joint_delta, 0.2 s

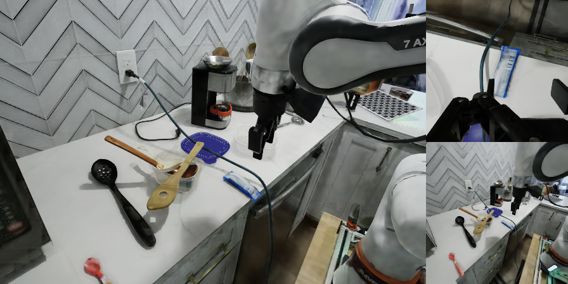R joints 1 -43 10 -148 -3 106 5, 326 34 188, 0 -17 -98, -6 98 -17, 68. Camera 162 513 496, 47 -71 -52, -81 -58 7

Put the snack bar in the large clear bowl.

R478551470477514582503501
